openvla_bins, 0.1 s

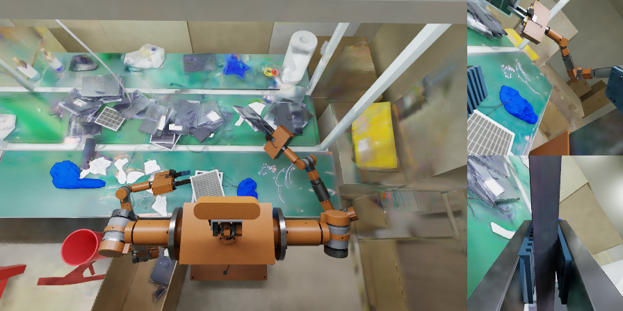R 172 -145 1250, -54 -67 51, 44 -74 -52, 11. L -224 103 1107, 97 -21 14, 20 34 -92, 88. Camera 1342, 1 -36 -93

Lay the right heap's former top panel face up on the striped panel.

114 135 117 116 109 119 0 127 118 128 145 129 132 255
